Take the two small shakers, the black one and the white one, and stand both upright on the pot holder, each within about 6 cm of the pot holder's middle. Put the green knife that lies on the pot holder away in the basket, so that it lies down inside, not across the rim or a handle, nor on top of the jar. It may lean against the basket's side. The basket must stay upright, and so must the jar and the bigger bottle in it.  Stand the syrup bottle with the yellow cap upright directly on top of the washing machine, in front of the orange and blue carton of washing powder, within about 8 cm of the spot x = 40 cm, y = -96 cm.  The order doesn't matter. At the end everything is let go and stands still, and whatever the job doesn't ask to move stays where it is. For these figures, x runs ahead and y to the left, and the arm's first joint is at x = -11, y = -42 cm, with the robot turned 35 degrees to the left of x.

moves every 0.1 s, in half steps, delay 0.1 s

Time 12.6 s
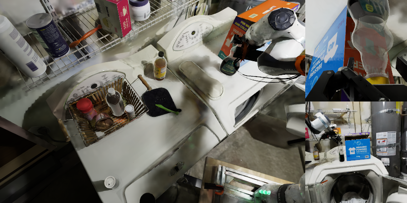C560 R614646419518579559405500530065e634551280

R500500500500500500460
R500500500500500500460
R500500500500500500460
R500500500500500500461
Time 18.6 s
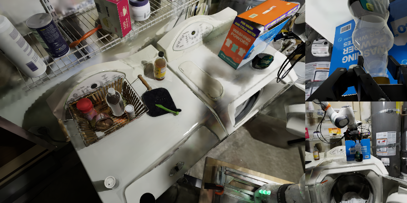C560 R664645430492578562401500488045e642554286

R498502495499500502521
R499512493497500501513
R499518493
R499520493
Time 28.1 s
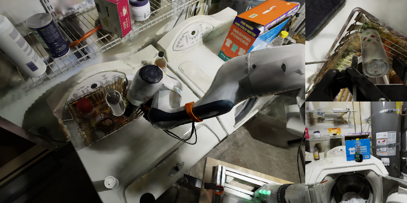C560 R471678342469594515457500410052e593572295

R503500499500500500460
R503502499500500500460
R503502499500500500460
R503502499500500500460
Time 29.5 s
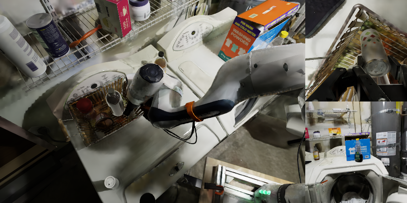C560 R471675343468593516457500410041e593571294

R511406501497496496490
R517398502496494495490
R531388501496492495490
R542382498496490495490
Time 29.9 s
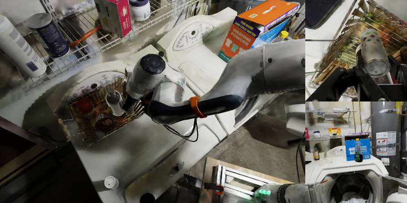C560 R471665344467593516456500410041e596567292

R563384493496490495490
R580390486498490495490
R610406482498488495490
R632420478499488493490
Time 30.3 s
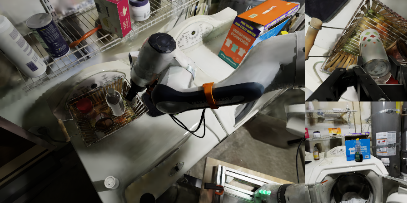C560 R477650346466593514458499409041e604561288

R652448484499488493490
R661472489502488492490
R652504500502488492490
R637528512503488495490
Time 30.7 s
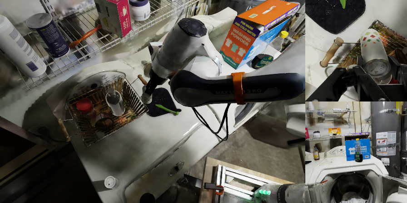C560 R496643346466593511461497408041e613552278

R601550532504488497490
R573564546504488500490
R536568556504488502490
R509568564503488504490
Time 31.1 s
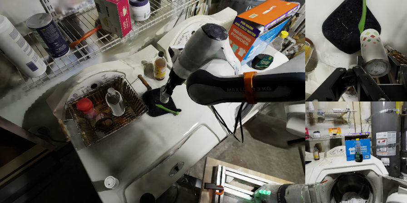C560 R514653352469594512463499407041e617549274

R482562567500486504490
R464556567500486504490
R449544566499488506490
R441536564499490506490
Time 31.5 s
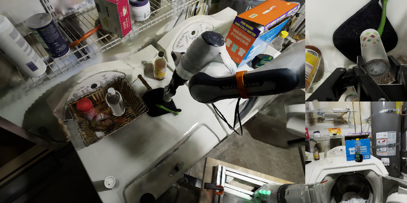C560 R517664361470595511466501406041e618554284

R442530557499492506490
R446526550500494504490
R455522537500496504490
R463520526
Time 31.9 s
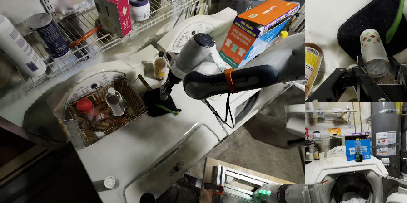C560 R513672367469594510469500405041e615560294

R470514518
R475510514
R477498513
R479496509
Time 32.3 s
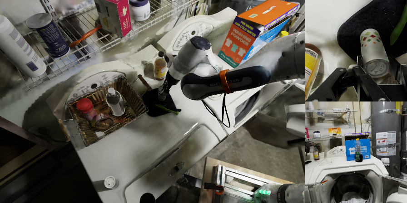C560 R511676369468594510470500405041e614563297

R479496509
R479496509
R481496510
R481496510
R482496508
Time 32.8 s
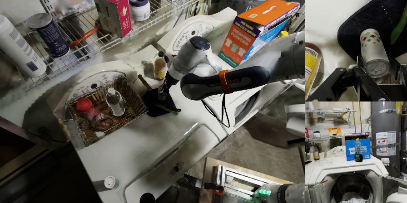C560 R510676369468594510470500405041e614564298

R487498507
R494498503
hold
R503496499
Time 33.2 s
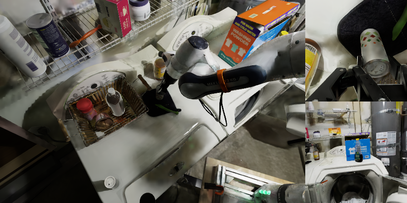C560 R508676370466594510470499405041e613565299

R504496497
R504496497
R504496497
R504496497
R504496497
R504496497
R504496497
R504496497499498497518
R504498497499498497518
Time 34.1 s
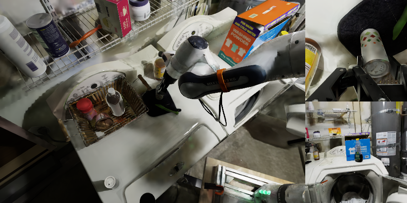C560 R508676370466594510470499405041e613565299

R504498497501498498518
R504498497500498500512
R504500497
R504502497
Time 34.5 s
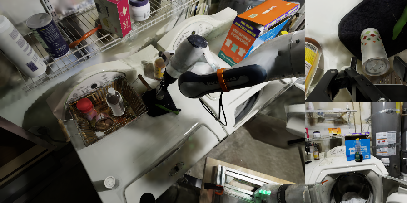C560 R508675370467594510470500405058e613565299

R504502497
R504502497
R504502497
R502502496
R502502496
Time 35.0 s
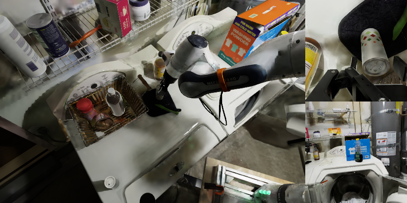C560 R508675370467594510471500404058e613565299

R502502496
R503488495
R505476496
R507458495
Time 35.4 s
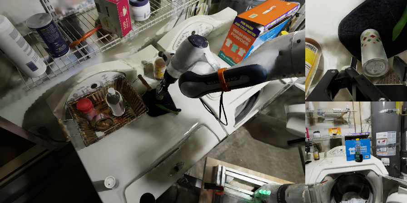C560 R509675370467594509471499404058e614565298

R512444495
R524434486
R535430478500504500500
R554442459
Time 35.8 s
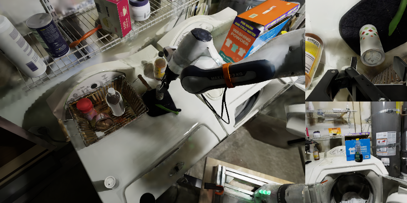C560 R510667370466594509471499404058e616562295

R571456445503506499500
R588482425503506499500
R598502414504506500500
R595522417509506500500
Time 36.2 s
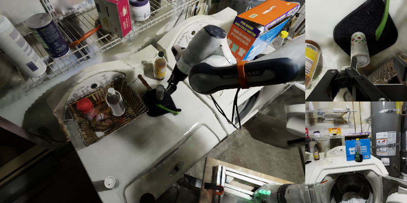C560 R518662361465594506470495405058e620554285

R589536423512508499500
R572544439512508499500
R558544452512508499500
R535540473512506502500
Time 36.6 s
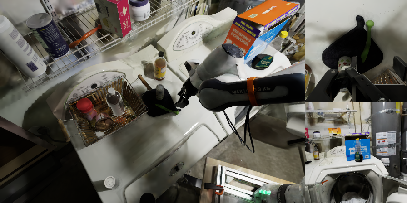C560 R529669348465594506468495405058e621548273

R515536490512506502500
R497524505510504503500
R484516512509504505500
R475504516506504506500
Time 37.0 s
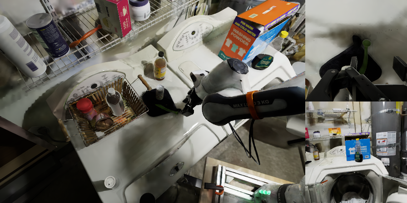C560 R535677343467594510468499405058e620548271

R474498515505504507500
R474494515503504506500
R474490515503506506500
R475490516504506505500
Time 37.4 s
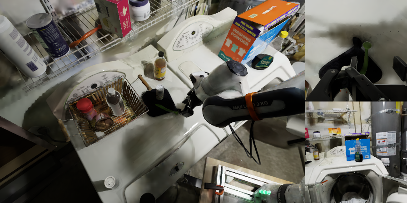C560 R535678343467594510468498405058e621548273

R475488516504506505500
R477490513504504505500
R481492510
R489494508
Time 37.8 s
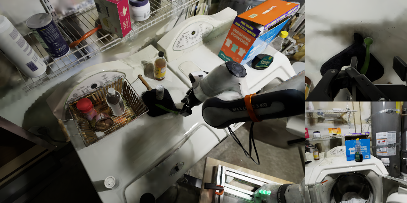C560 R533677345466593512466500406058e620549273

R494498506
hold
hold
hold
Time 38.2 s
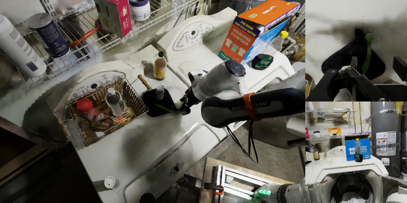C560 R532677346465593513465500406058e620549274

hold
hold
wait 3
R497514501500498500466
R494528503500496500466
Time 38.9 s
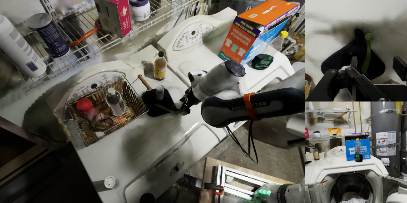C560 R531677346465593513466500406057e620549275

R486548506499496502468
R478564506498496504478
R473568508498498504487
R471566507496498503495
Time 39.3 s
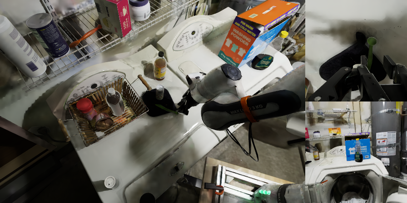C560 R531682346465593513468501405027e619552280

R471556507
R475548509
R479536509
R485528508
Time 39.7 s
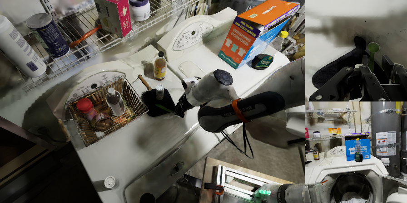C560 R528690347465593512469500405024e616556288

R488518505
R494512503
R496506503
R499504502
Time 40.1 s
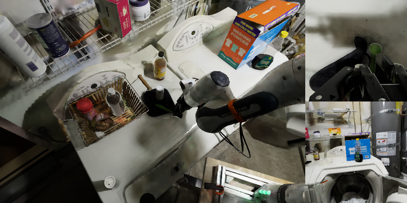C560 R526693347464593512469500405024e615558290

R499504502
R499504502
R499506502
R497504501
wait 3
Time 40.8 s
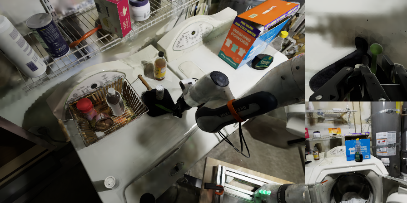C560 R526693348464593511468499405024e615558291

hold
hold
R503500499500500500476
R503500499500500500476
R503500499500500500479
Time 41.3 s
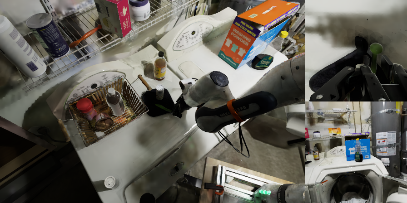C560 R526693348464593511468499405017e615558291

R503500499500500500488
R503500499500500500492
R503500499500500500492
R503500499500500500492
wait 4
R503486499
R504470497
R507448492
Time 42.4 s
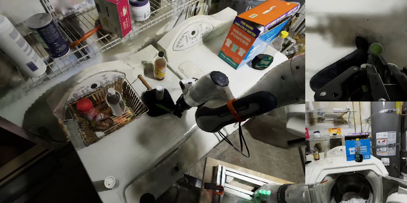C560 R526693348464593511468499405008e615558290

R512430486
R520416472
R525408457
R525404441501496494492
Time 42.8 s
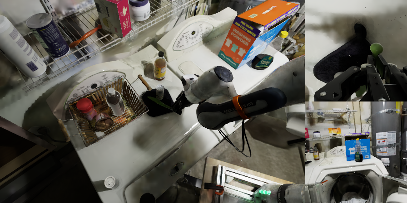C560 R524684348461591512467498406008e618555286

R522402430502496492492
R516410424503496490492
R510416423504496488492
R496422418505496487492
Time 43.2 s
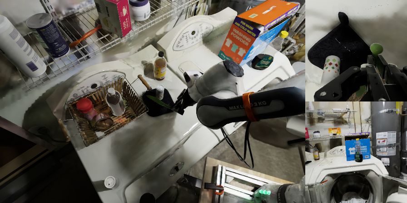C560 R523670339459591510467495406008e619548270

R484422416507496488492
R456420408507496490492
R431418401507496492492
R401428401504498493492
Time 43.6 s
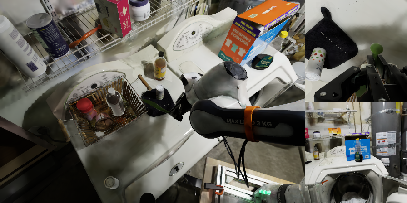C560 R518661328462592511468498405008e613546249

R379438405501502494492
R378464427498504492492
R401478456495506493492
R408484477494508494492
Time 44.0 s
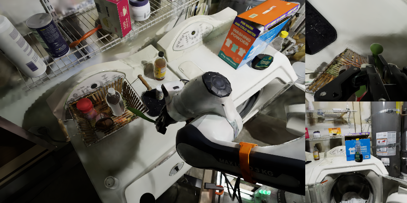C560 R502654314465593514467502406008e608547240

R418486488490506497492
R397496497491506495492
R376508506492508493492
R370526523496510491492
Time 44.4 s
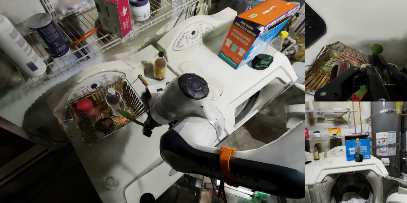C560 R490654312466593512464499407008e601550242

R368546538499508488492
R379560548500506487492
R386562555499504488492
R400554555499502490492
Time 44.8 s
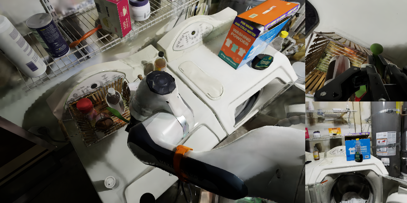C560 R477659317471595512458499409008e584560240

R407544554498502495492
R415534548
R423528542
R432526538
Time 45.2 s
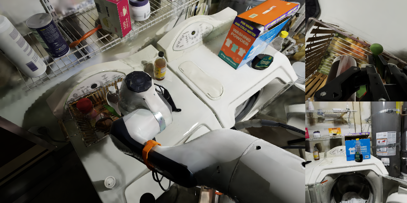C560 R469669325476596513455501411008e570572243

R440524536
R444524531496496503492
R448526529496494503492
R453528525496494503492
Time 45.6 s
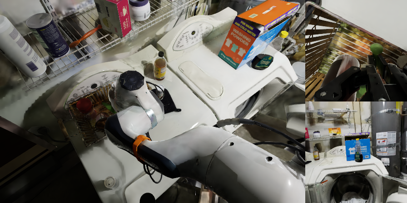C560 R465674331477596514454502411008e565578246

R456530519495494504492
R458530511495492504492
R460532506495492504492
R461532501497492505492
